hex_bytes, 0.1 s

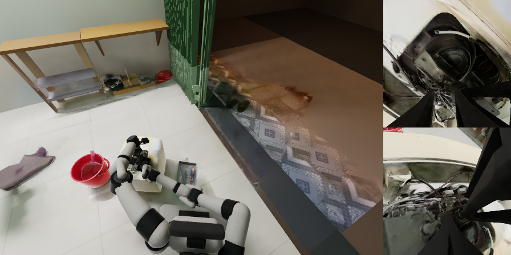R -365 1014 517, -64 43 64, 45 -46 77, 0. L -375 995 548, -1 100 0, 68 1 -73, 23. Camera 1347, 1 78 63, 100 -2 0

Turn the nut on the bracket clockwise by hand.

800800800800800800FFF8057FD7E58187FD671BBC
